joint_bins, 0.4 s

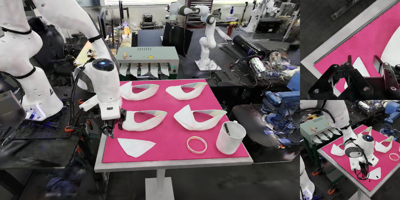R joints -5 15 -18 -148 15 161 -2, 391 -185 49, -2 2 -100, 59 80 1, 52. Camera 531 -680 632, 2 78 -63, 100 -4 0

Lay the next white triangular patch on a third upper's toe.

127 128 129 128 129 127 127 150
